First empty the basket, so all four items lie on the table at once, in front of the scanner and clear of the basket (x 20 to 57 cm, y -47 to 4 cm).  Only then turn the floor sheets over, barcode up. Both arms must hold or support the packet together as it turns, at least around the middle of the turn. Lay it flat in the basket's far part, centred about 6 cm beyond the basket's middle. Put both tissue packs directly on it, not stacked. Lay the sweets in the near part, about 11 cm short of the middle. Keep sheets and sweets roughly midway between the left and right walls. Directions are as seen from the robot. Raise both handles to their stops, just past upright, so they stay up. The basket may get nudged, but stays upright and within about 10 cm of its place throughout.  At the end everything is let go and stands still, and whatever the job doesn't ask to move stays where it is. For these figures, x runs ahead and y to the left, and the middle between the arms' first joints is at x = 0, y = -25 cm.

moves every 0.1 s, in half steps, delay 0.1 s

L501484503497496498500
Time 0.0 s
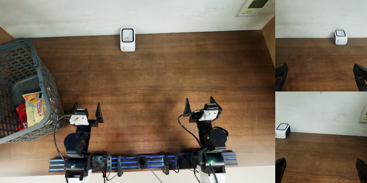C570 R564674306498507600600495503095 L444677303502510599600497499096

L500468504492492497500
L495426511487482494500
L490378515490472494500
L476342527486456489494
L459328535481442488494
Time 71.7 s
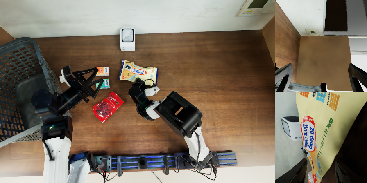C570 R498718347489544589506590456036 L466635316574501568499400503081

R500500531
R502496523
R502494515
R504496512500498500464
R504498512500498500464
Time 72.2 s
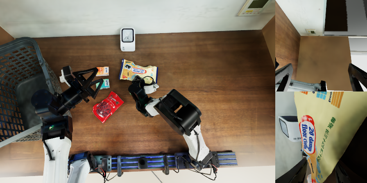C570 R498718350488546588508589455025 L466635316574501568499400503081

R504494512502498501487
R504496509502498501492
R504496509500498500492
R503496507500498500492
R501496506
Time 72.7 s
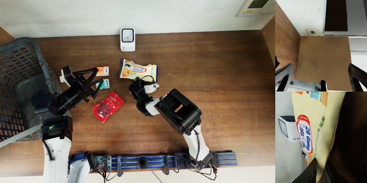C570 R498718351487546588508589455009 L466635316574501568499400503081

R501496503
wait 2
R499468497503498502492
R500438493508496503492
R501410487511490505492
R502384482515486507492
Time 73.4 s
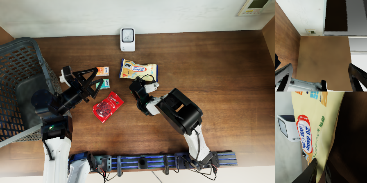C570 R498717351486547587510588454009 L466635316574501568499400503081

R506368471520472510492
R511368457522460514492
R517386440521444516492
R513400430519434515492
R507410422519426515492
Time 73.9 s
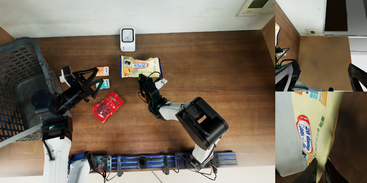C570 R503698345467537587511593465009 L466635316574501568499400503081

R498412416519420515492
R493408410522416518492
R492406405523412519492
R490404396523410519492
R487402390522408518492
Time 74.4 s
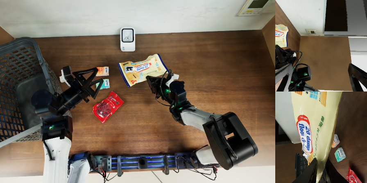C570 R510684335433525569513597478009 L466635316574501568499400503081

R482396382520408520492
R480390378520406520492
R472370380520408520492
R466348386520412520492
R462332391524418522492 L517504499500514500500
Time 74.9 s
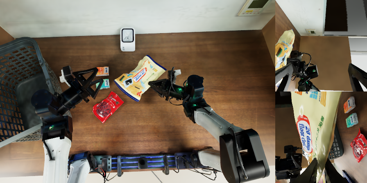C570 R510669321406514532510599486008 L466635316574501568499400503081

R463332394522424521492 L534510498503528499500
R475384416512444515493 L554516494500542500500
R486434437505462508493 L569520484496550500500
R489468453500476504493 L583516474496552500500
R491474466501484503493 L586510469500552500500
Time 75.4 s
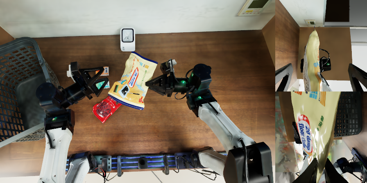C570 R506649310400503501503600496008 L473637317585500552499400502081

R490474470503488502493 L586510469500550500500
R491476473503488502493 L582510471499548502500
R493476477505490503493 L576508473499546502500
R498480485503494502493 L568506474502544501500
R500490493 L563506476500544500500
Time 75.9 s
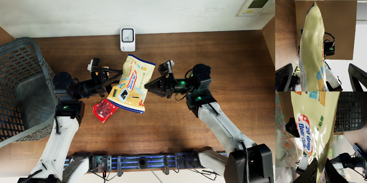C570 R505647307400502496502600497008 L487638314596500527500400502081

R499496497 L560506476500544500500
L543504480499532502500
L525504483500520500500
L512504484500512500500
R501502503 L511506486498510499500
